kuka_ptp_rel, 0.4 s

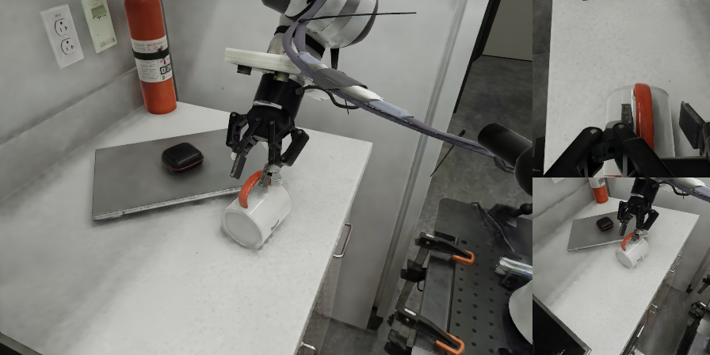R joints 6 7 -16 -130 54 116 52, 510 74 296, 4 71 -71, 100 -9 -4, 45. Camera 279 499 667, 34 -71 -61, -90 -43 0

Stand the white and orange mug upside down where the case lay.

PTP_REL {A1 4.89, A2 -2.76, A3 6.04, A4 0.30, A5 -34.49, A6 8.66, A7 33.82}
GRIP(44.1)
